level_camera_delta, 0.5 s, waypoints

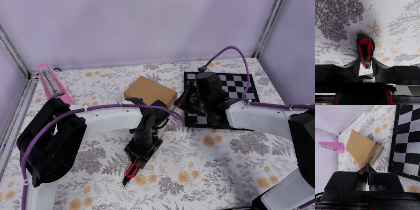R 63 595 503, -41 51 75, 80 59 3, 0. L -74 705 326, -1 100 0, 83 1 -55, 35. Camera 718, -1 77 64, 100 1 0

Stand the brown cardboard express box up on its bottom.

R500500500 L500490500500500500513
